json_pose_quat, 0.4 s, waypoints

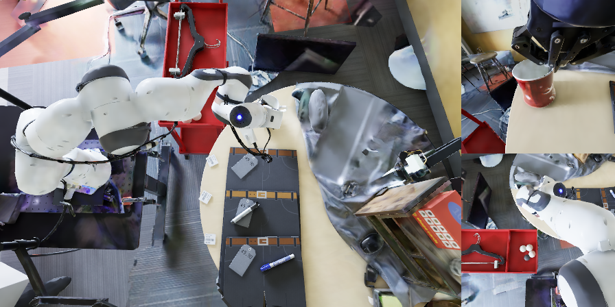R 734 239 85, 43 37 -83, 50 -86 -12, 6. Camera 559 -212 1197, 0 24 -97, 100 0 0
{"arm": {"position": [0.734, 0.239, 0.085], "rotation": [0.132, -0.927, -0.230, -0.264], "gripper": 0.006}}

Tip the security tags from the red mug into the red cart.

{"arm": {"position": [0.743, 0.240, 0.084], "rotation": [0.124, -0.925, -0.229, -0.275], "gripper": 0.000}}
